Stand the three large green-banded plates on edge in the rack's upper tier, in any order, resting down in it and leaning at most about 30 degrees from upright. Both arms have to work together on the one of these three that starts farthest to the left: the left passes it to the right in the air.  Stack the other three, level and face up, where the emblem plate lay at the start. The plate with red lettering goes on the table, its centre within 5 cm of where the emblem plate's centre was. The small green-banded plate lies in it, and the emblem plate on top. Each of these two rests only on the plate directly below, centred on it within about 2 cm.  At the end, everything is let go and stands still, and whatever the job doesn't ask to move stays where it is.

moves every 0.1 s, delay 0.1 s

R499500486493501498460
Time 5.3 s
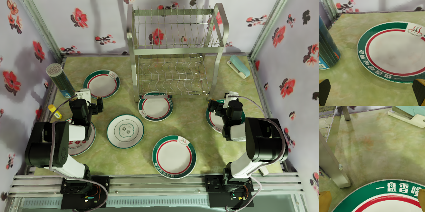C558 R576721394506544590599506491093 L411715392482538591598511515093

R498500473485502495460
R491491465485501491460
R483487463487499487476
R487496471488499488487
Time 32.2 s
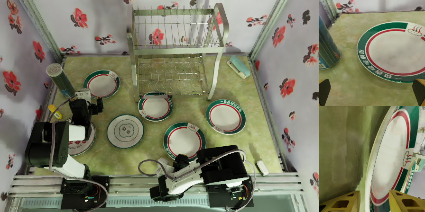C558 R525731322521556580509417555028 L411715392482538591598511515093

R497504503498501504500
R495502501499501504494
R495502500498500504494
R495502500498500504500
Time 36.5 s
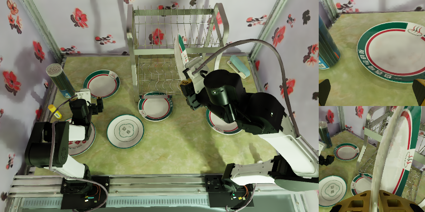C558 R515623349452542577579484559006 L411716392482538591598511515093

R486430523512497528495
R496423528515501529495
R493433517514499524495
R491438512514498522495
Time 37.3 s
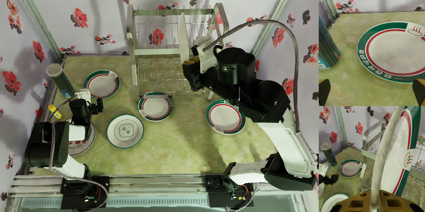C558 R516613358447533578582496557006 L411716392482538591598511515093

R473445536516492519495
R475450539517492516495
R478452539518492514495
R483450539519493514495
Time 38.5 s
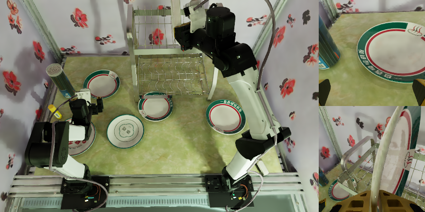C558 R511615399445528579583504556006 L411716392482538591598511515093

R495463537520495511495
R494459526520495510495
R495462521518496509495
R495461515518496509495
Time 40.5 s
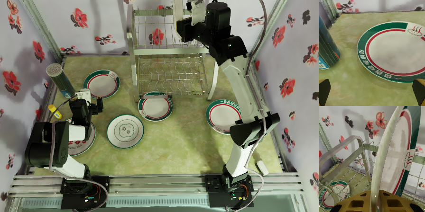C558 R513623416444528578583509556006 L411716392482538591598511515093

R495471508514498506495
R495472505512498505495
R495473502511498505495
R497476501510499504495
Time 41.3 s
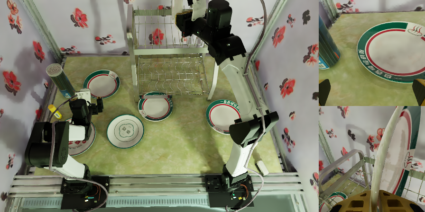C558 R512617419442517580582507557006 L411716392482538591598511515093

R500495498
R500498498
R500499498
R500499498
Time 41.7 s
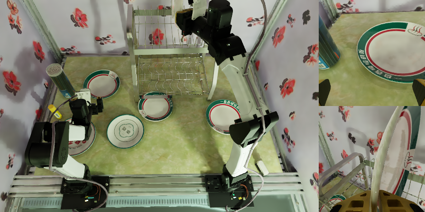C558 R512616419442515580582506557006 L411716392482538591598511515093

R500500498
R500500498
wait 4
R496507496497500499495
R491514493494500498495
R492513494494501498495
R494513495494501498495
R499511498495502498495
R503508500496503498495
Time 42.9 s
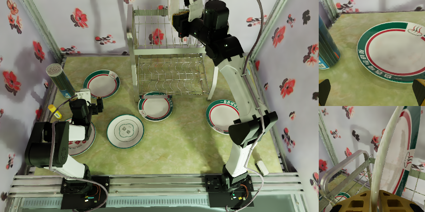C558 R509617417441517579580508559006 L411716392482538591598511515093

R503511501498503499495
R503514501
R502519501498501499495
R502515499
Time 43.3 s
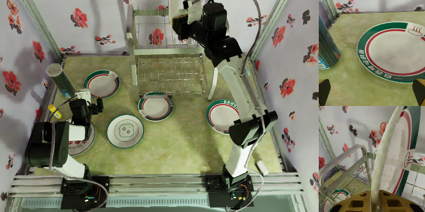C558 R509623418442522579581509557006 L411716392482538591598511515093

R503510496501501500495
R502508493502500500495
R501509494500499499495
R500510496
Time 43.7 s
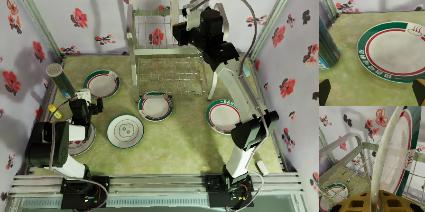C558 R511630418445525579583508555006 L411716392482538591598511515093

R496510497498499492495
R492511497498499485495
R492510498497499485495
R493511501498499488495
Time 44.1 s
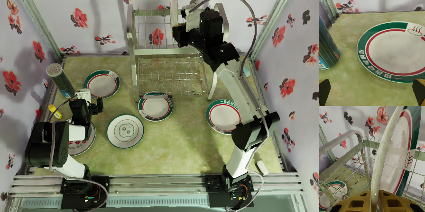C558 R510630417445527579583506556006 L411716392482538591598511515093

R498517503497500491531
R500520505497501493531
R499521505496501494520
R499530504492501493500
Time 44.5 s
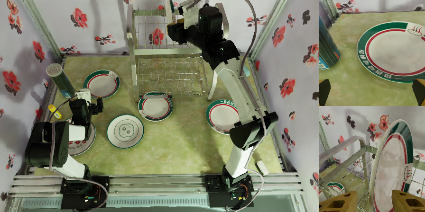C558 R509625416445524580582499557036 L411716392482538591598511515093

R499531503491500494500
R498531503491500494500
R502527497491500495500
R505521490492500496500
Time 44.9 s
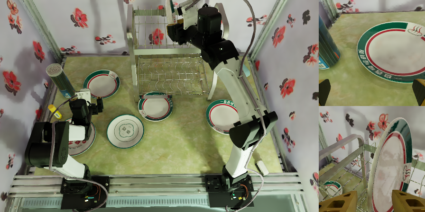C558 R509627417446527580583497556036 L411716392482538591598511515093

R511510479494500498500 L502501491494498495460
R517501470496500499500 L503502481489497490460
R525495460498502495494 L503497483490495486460
R531492454500504492494 L502494491493495485476
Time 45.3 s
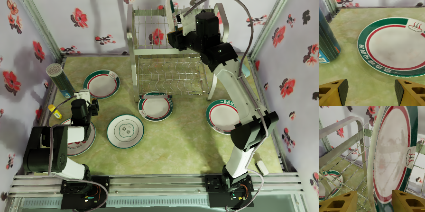C558 R509634415448535578583498556036 L411716390482542589598509516054

R534498453499506488500 L502496497494495484486
R527505464498505489500 L502498499495496487500
R523518468496505487500 L502498500496496486500
R521530468494505485500 L501500502496494484500
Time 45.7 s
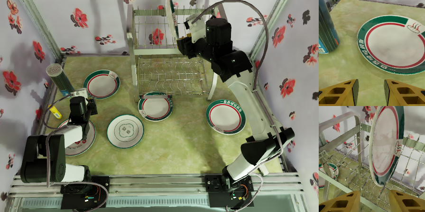C558 R518630403454536581584490553030 L412714388483548586598498520031

R521535465494505483500 L500500504496494483500
R523533464495504483500 L499502504495493482500
R526530465496505483500 L499505504494493482500
R526530469496505483500 L500509503493493482500
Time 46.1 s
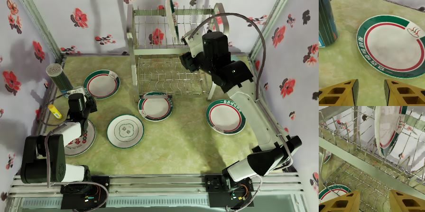C558 R522641394464548580583478551030 L411713389485553584595484527031

R525533471495505483500 L502511503492493482500
R525537472494506483500 L502509502492493481500
R526538472494506483500 L502507503492493482500
R527538472494506483500 L501506503493493482500
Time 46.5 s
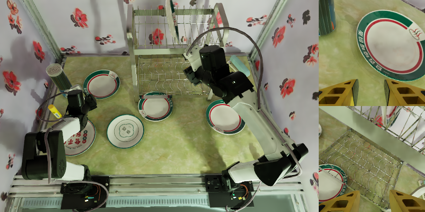C558 R528652386475557579580466549030 L411715391488559580589471534031

R529537473495506483500 L502506502492494482500
R529538473495506483500 L502506501492494481500
R523526479497505488500 L502505500493496486500
R523526479497505488500 L503506500493495486500
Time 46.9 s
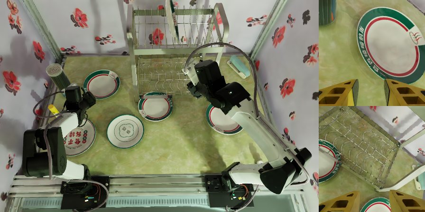C558 R533664379488564576575456549030 L411715392492564577582460541031

R525528477497505488500 L504507500492495485500
R527535473496506485500 L503506501492494483500
R523526479497505489500 L501505500494495487500
R523526479497505488500 L502505499493495486500
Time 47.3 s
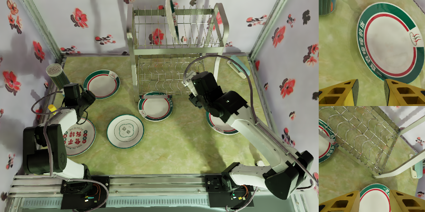C558 R537672375497566575571449548030 L411716393496567574575453546031

R526529478497505487500 L503506499492495485500
R528536473496505485500 L502505500492494483500
R524527478496505488500 L502504499493496487500
R525526479496505488500 L503504498493495486500
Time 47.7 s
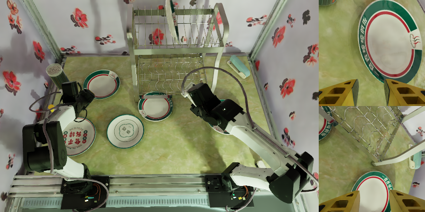C558 R542682369508569572564441549030 L411716394501571571566446553031

R528528478497506487500 L504504498492495485500
R531537473496506484500 L503503499492494483500
R526527479497506488500 L503503498493495486500
R527526480498506488500 L504501497493495485500
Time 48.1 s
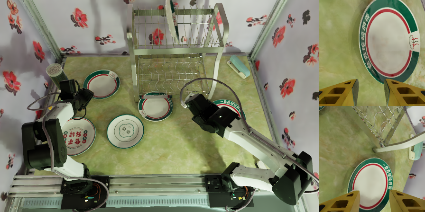C558 R547692363517570569556435551030 L411716394506573568556441558031

R530527481499506487500 L504500498493494484500
R531533478498505486500 L503498499493494483500
R528535482499504487500 L502497503494493482500
R525535486501504489500 L502497505495493481500
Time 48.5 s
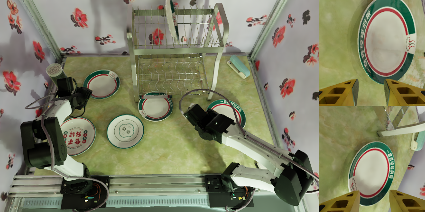C558 R553702358528569566547430554030 L411714395511574567545437563031

R521534489502503491500 L502497506496493482500
R520529491502503492500 L503506503496495485500
R518523492501503494500 L503513501495497489500
R517519493500503494500 L503517500495498492500
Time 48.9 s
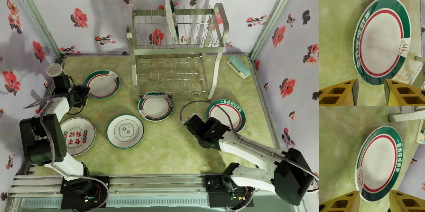C558 R558713355534568565540427555030 L411714397516573566532433567031

R516517493499503494500 L501515501496499494500
R516515493498503494500 L500512501498499495500
R516513493498503494500 L500510502499499495500
R516512493498502495500 L500509502499499496500
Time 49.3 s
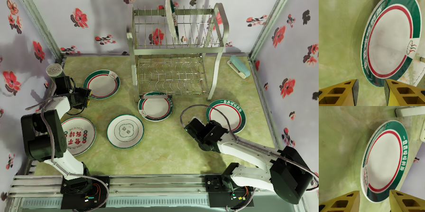C558 R560717354536567565539426555030 L411718397518575563529434570031

R516512492498503495500 L500510501499499496500
R517512492498503494500 L500511500498500496500
R516512492498503494500 L500511500498500496500
R516510493498503495500 L501511499498500496500
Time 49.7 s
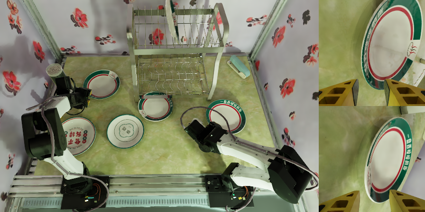C558 R561720353537567564537426556030 L411719397518575564528434570031

R515507493499503495500 L501508499499500497500
R514505494499503496500 L501506499
R514504494499503496500 L501506498499500497500
R514504494499503496500 L501506497498500497500
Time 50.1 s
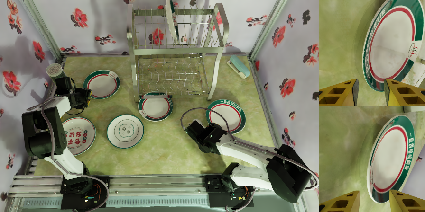C558 R561721353538567564537426556030 L411721398519575563527434570031

R514504494499503496500 L501507497498500497500
R512503495499502496500 L501506497498500497500
R508500496500502497500 L502505497
R505499497 L501503498
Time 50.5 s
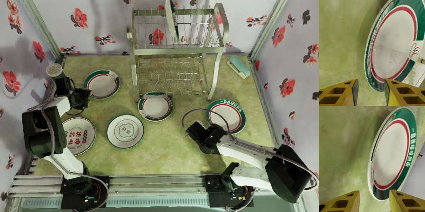C558 R564722352540567563536425556030 L411722397520575563526434571031

R503499498
R502500498
R501500498
hold
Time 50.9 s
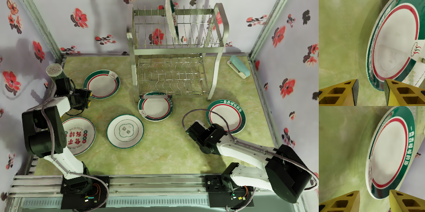C558 R564722352542566563535425556030 L411722397521575562525434571031

hold
hold
hold
hold
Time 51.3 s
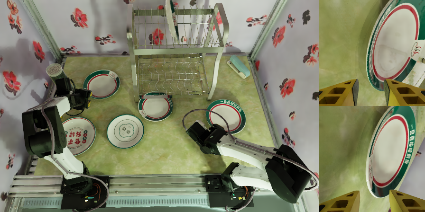C558 R565722351542566562535425556030 L411722397521575562525434571031

hold
R498503505500499501500 L499504505502500501500
R497506509501498502500 L498509511503500501500
R498510510501497502500 L499515512
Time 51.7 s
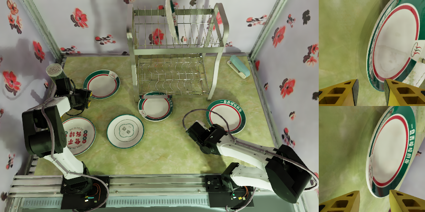C558 R565722351542566562536425555030 L411723398521575562525434571031

R499512511501497502500 L500516511
R498512511501497502500 L501514507501500501500
R497512512500497502500 L502512505
R496513510500497502500 L502506504
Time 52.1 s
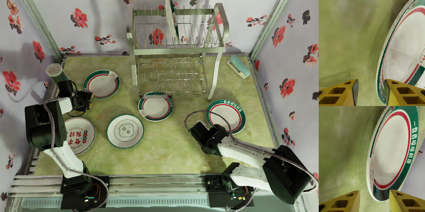C558 R567725353543565563536424554030 L411729399521576562525435572031

R497514509499497502500 L502502503
R497515506498498502500 L501499504
R498514504498498501500 L501498504
R496511504498498502500 L502499507501499501500
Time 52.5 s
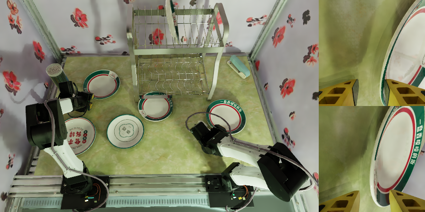C558 R569728354544565562535424554030 L411731399521575562524434571031

R495507504499497502500 L503499511
R494505505499497503500 L504500516
R494505504499497502500 L505498520
R495505508498497502500 L505500517501500502493
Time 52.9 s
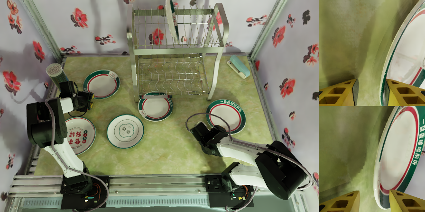C558 R569730354544565562535424554030 L411732401521575562523434572031

R494504511499496503500 L504503511501500503493
R496503513499496503500 L502502508501500503490
R496502514500496503500 L502500507500500503494
R498503513500496502500 L501500505
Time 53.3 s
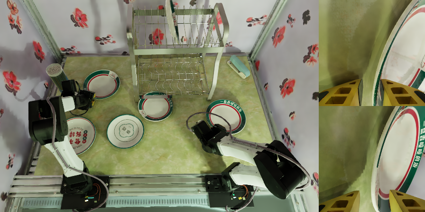C558 R569730356543565562535424555030 L412732403522574563523433571020

R499504512500497502500 L501501504
R498504509500497501500 L501501504
R498505508500497502500 L501501504
R498506508500498502500 L500500502
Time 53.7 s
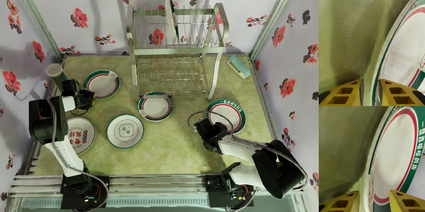C558 R571730358543565562536424555030 L412732404522574563524433570019

R499507506499499501494
R498508504499498501494
R497506503499498502491
R497504503500498502493
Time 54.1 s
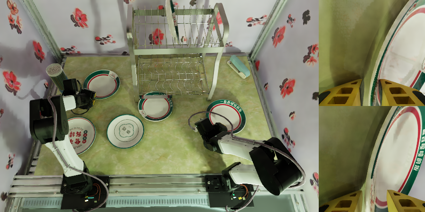C558 R572732358544566561535425555023 L412733405520575563525434571019

R496503504
R495503504
R496503504
R496503503
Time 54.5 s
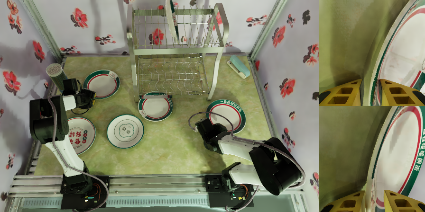C558 R572732358544565562535424555018 L412733405520576562525434571019

R497502503499498501482 L500499500500500500481
R497501502499499501482 L500499500500500500481
R498501501500500501492 L500503497499500499488
R498504498497499502493 L501504495499500499489
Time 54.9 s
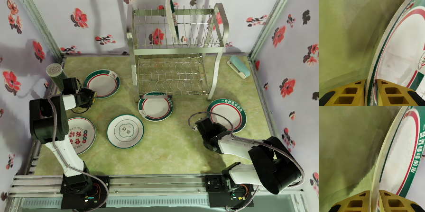C558 R572732360544564563534423554008 L412732406520575563525433570011

R498505497497499502493 L501504495499500499489
R498505497497499502493 L501504495
R497505497497499502494 L501504495
R497505497497499502494 L501504495
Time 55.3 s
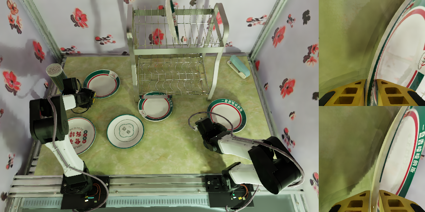C558 R572732360544564564534423554007 L412732406520575563525433570011

R497504497497499502494 L501503496
R497504497497499502494 L500503496
R497504497497499502494 L500502497
R497504498498499502494 L500502497
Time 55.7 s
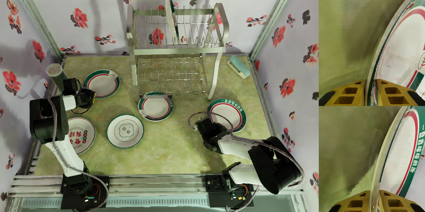C558 R572732360544564564534423554007 L412732406520574564524433570011

R497504498498499502494 L501502497
R497504498498499502494 L501502497
R497504497497499502494 L500502497
R497505497497499502494 L500502497
R497504497497499502494 L500502497
R497504498498499502494 L501502498
R497504498498499502494 L501502498
R497504498498499502494 L500502498
R497504497497499502494 L500502498
R497505497497499502494 L500502498
R497504497497499502494 L501502498
R497504498498499502494 L501502498
R497504498498499502494 L500502498
R497504498498499502494 L500502498
R497505497497499502494 L500502498
R497505497497499502494 L501502498
R497505497497499502494 L501502498
R497504497497499502494 L501502498
R497504497497499502494 L500502498
R505491492499501495494 L502488504507501497490
R513477487500502487494 L504475510515501494490
R509459486502501488494 L505462506518501492490
R505444489504500489494 L504449505521500489490
R500432494509502499494 L500427510524499491490
